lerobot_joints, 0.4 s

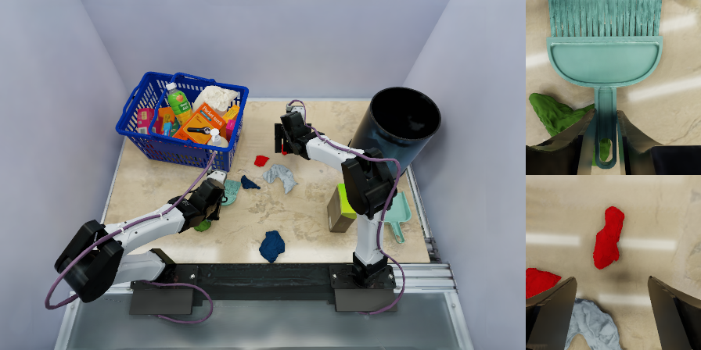R joints 28 116 80 -12 17 19, 461 -101 76, 69 4 -72, 5 -100 -1, 76. L joints -40 70 28 -15 -17 -20, 221 171 48, 59 -10 -80, -24 -97 -5, 21. Camera -163 9 978, 48 -1 -88, 0 -100 1
{"right_j1.pos": 28.2, "right_j2.pos": 115.6, "right_j3.pos": 79.8, "right_j4.pos": -12.2, "right_j5.pos": 17.2, "right_j6.pos": 18.8, "right_grip.pos": 86, "left_j1.pos": -39.9, "left_j2.pos": 69.7, "left_j3.pos": 28.3, "left_j4.pos": -15.4, "left_j5.pos": -17.3, "left_j6.pos": -20.0, "left_grip.pos": 24}

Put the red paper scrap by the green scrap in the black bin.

{"right_j1.pos": 28.8, "right_j2.pos": 121.4, "right_j3.pos": 81.9, "right_j4.pos": -5.1, "right_j5.pos": 21.2, "right_j6.pos": 19.4, "right_grip.pos": 86, "left_j1.pos": -33.2, "left_j2.pos": 50.6, "left_j3.pos": 30.8, "left_j4.pos": -34.7, "left_j5.pos": -11.3, "left_j6.pos": -13.6, "left_grip.pos": 0}
